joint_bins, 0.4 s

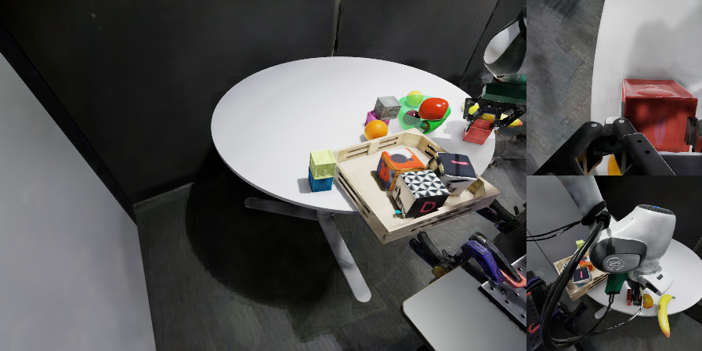R joints -30 34 -3 -125 5 159 18, 461 -303 32, 1 0 -100, 82 57 1, 46. Camera 144 540 546, 66 -25 -71, -43 -90 -8

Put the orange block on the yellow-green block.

128 129 128 130 128 125 127 16
